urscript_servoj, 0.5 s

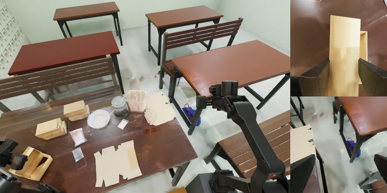R joints -1 70 74 -44 0 0, 354 -407 275, 76 -1 -65, -2 -100 -1, 86. L joints 59 82 65 -72 20 74, 171 574 127, 29 -16 -94, -28 -96 8, 35. Camera -111 -55 854, 67 -2 -75, -6 -100 -3
servoj([-0.0240, 1.2282, 1.2846, -0.7622, -0.0072, 0.0085]) # right
rq_move(0) # right
servoj([1.0298, 1.4344, 1.1291, -1.2596, 0.3422, 1.2977]) # left
rq_move(152) # left

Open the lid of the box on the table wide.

servoj([1.0912, 1.7749, 1.4230, -1.5251, 0.4009, 1.3681]) # left
rq_move(159) # left
